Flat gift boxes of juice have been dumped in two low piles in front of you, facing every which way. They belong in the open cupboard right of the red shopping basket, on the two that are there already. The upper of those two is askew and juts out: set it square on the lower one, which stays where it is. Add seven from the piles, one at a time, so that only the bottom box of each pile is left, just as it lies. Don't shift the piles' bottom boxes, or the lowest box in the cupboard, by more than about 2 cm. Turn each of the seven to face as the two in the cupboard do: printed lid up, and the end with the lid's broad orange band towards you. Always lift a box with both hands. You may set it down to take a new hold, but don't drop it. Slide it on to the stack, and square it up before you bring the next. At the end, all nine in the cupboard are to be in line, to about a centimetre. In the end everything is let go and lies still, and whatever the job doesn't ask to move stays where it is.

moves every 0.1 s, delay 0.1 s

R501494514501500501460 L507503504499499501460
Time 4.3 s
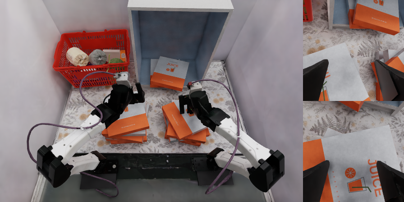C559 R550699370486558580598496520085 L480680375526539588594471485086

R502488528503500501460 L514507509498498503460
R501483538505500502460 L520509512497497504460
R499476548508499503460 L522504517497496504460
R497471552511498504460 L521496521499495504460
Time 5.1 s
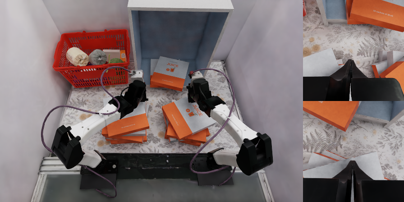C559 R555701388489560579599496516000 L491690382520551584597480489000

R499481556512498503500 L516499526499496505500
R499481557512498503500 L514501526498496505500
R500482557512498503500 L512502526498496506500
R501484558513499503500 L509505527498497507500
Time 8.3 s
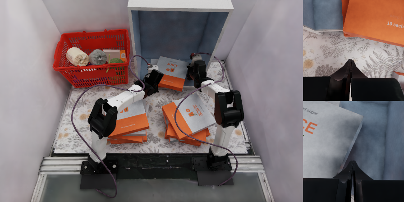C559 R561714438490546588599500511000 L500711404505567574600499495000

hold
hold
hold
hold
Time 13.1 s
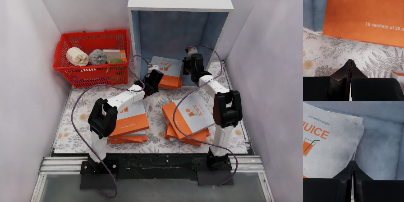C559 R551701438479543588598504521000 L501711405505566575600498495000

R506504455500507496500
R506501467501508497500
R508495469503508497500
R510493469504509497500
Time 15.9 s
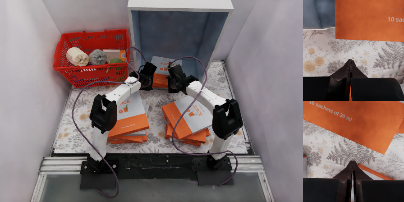C559 R528712401482578560598508518000 L493715406508581558599501484000

R516516511498502491500 L505499516501502498500
R516517510498502491500 L505500514500503498500
R516514510498502491500 L505498512501503497500
R517511508499502491500 L504496509501503498500
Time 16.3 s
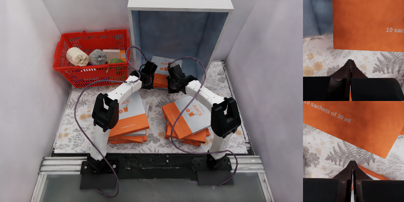C559 R528715402483580558598508519000 L494717410509581558599501484000

R518508508500502491500 L503494506501502498500
R518508507500502491500 L503494506501502498500
R518508507500503491500 L503494507501502498500
R518508507500503491500 L503494507501502498500
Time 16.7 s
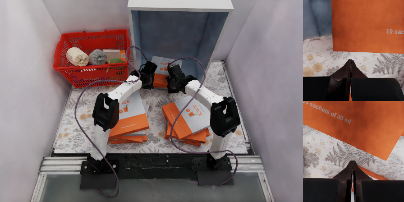C559 R528715402483580558598507519000 L495717410509581558599500483000

R517507506500503492500 L502494506
R514505504500503493500 L500497503
R509502502500502496500
R504500501
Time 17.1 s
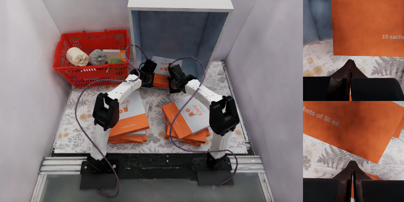C559 R532717404488581557598502517000 L495715412511580559598499482000

hold
hold
hold
hold
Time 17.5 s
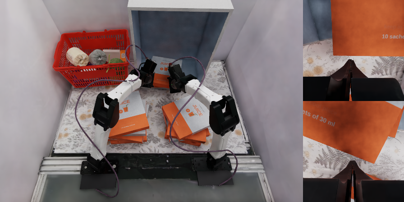C559 R532717404490581558599500517000 L495715411512580558598499482000

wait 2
R502501506499500500500 L500500503499500500500
R506502511 L501501507498500501500
R510500517501501499500 L505501506
R513498518502501499500 L507502502499499501500
R515497519504500499500 L508503497
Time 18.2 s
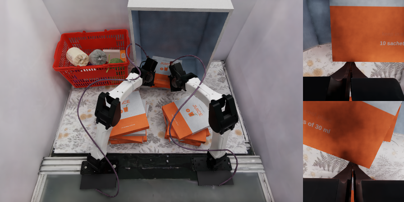C559 R534717406491581557599500516000 L496715414512581558598499482000

R519496523505501499500 L511501496499498501500
R517496521505501499500 L509499498
R517497521504501498500 L511499498
R515499519503501498500 L510500498501497500500
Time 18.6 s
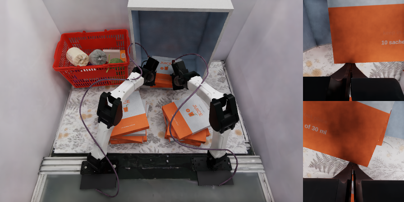C559 R538716409491581557599500516000 L498715414511581557598500481000

R515500518502501498500 L509500499501496500500
R513501516502501498500 L508500499501497500500
R512501515 L509499501
R510502515502500500500 L509498502501499499500
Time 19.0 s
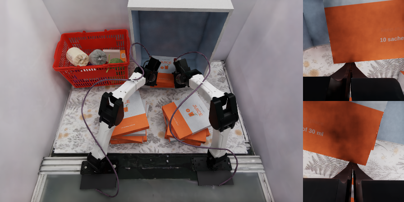C559 R540716411491582557599499516000 L500715414511581558598500482000

R510503516 L509499503
R511503518502500501500 L511499504501500499500
R509503516 L510499503
R506503514 L508500502
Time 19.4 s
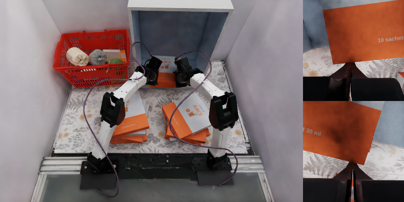C559 R542716413490582556599500517000 L501715416511581557598500482000

R504503511 L507501500
R503503511 L506500500
R503503511 L506501500
R503503511 L506501500
R503503510 L506500500
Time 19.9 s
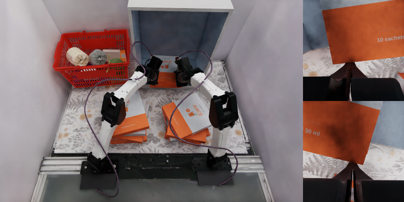C559 R542716414490582556598500517000 L502715416511581557598500481000

R503503510 L505499500
R502503510 L503497501
R502502510503501500500 L501496502
R503503510503501500500 L500497503
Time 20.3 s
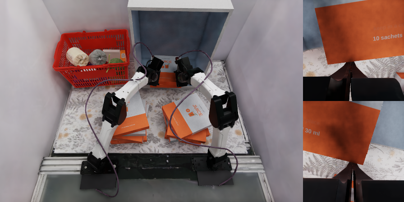C559 R542716414490582556598500518000 L503716415511581557598500481000

R503503510503501500500 L499497502
R503503510503501500500 L499497501
R503503510503501500500 L498498501
R502502510503501500500 L498498501
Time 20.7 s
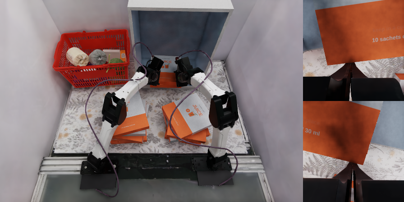C559 R542716414490582556598500518000 L503716416511581558598499482000

R502503510503501500500 L498498500
R503502510503501500500
R503503510503501500500
R502502510503501500500
R502502510503501500500
R502502510503501500500
R505503511503501500500 L502499498
R508502513503501500500 L504499496
R509503514503501500500 L506499495
R509502514503502500500 L505499496
R507503512503502500500 L505499496
R505503511503502500500 L503499497
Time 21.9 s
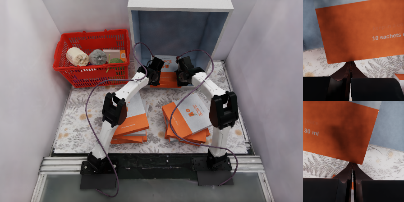C559 R543716414489582556598501518000 L504716415511581558598500482000

R505503511503502500500 L502499498
R505503511503502500500 L501499498
R505503511503502499500 L501499498
R505503511503502499500 L501499498
R505503511503502499500 L501499498
R505503511503502499500 L501499498
R505503511503502499500
R505503511503502499500
